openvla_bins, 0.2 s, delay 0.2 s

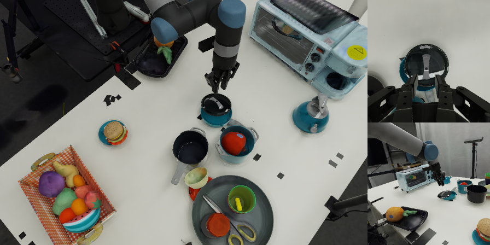R 124 -123 1022, -3 63 78, 81 -45 39, 30. Camera 971, 0 -46 -89

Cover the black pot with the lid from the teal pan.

125 139 144 125 131 126 89
